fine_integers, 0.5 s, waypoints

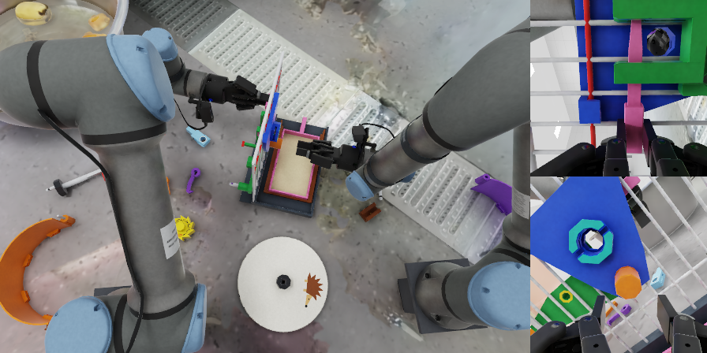R 425 -75 139, 30 96 -1, 73 -23 -64, 47. L 533 17 229, -31 -95 0, 0 0 -100, 16. Camera 43 84 973, 34 -6 -94, -8 -100 3
42472,-7524,13858,-15879,-4694,-9113,4697,53270,1723,22871,-3264,-20565,20549,1597

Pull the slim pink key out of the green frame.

42479,-7524,13879,-15884,-4691,-9113,4703,55924,870,22842,-3248,-20585,20564,0
